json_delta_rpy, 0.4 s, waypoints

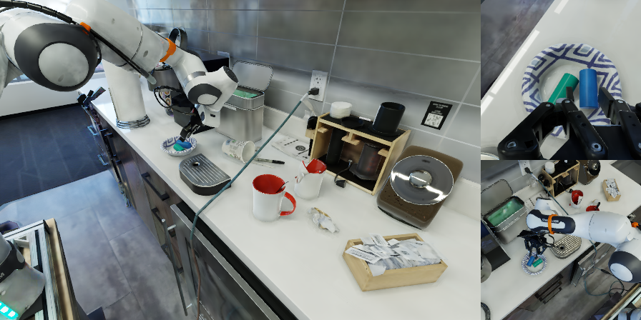R 612 238 67, -31 53 -79, 86 50 0, 37. Camera 241 -588 511, 53 66 -54, 78 -62 1

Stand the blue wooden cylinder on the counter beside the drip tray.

{"arm": {"position": {"x": -0.9, "y": 25.7, "z": -42.8}, "rotation": {"roll": 1.6, "pitch": 1.0, "yaw": -1.9}, "grip": 0.43}}
